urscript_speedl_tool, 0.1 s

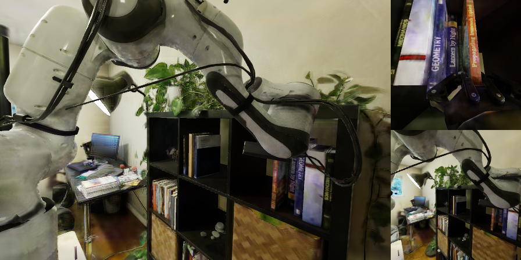R 327 122 605, 57 60 56, -70 -1 72, 18. Camera 327, 0 7 100, 100 -2 0

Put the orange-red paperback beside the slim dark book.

speedl(in_tool([-0.004, 0.004, -0.002, 0.00, 0.00, 0.00]), a=5)
rq_move(245)
